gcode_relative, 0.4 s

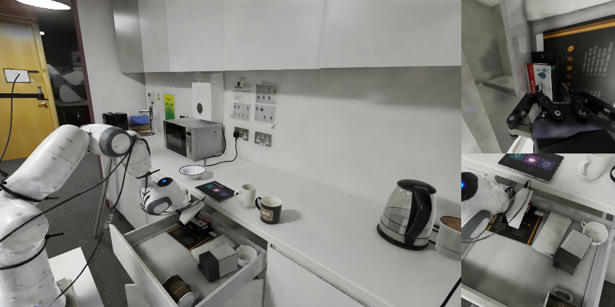R 658 124 -164, 46 2 -89, -89 -3 -46, 50. Camera 83 -775 578, 65 70 -30, 74 -67 2

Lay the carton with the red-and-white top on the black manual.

G91 G1 X-37.7 Y-1.3 Z-0.5 A0.0 B0.0 C0.0 S48.9
